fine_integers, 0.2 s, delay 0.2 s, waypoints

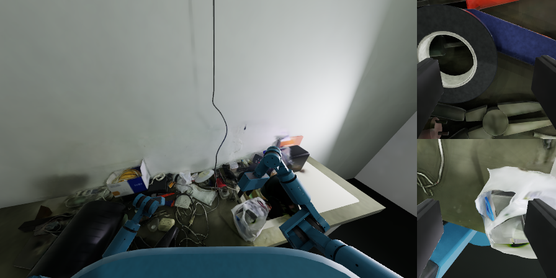R 444 -182 258, -4 32 -95, 35 -88 -31, 53. L 506 383 65, 43 12 -89, 19 -98 -4, 57. Base. Camera 54 -2 866, 85 1 -53, 0 -100 -3
44408,-18209,25803,-27678,-5099,-302,5272,50566,38265,6470,-29709,-2690,-6980,5674,0,0,0

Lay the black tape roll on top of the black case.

44416,-18184,25820,-27660,-5141,-322,5248,51925,38666,3811,-29688,-2780,-6946,4123,-10,3,-2
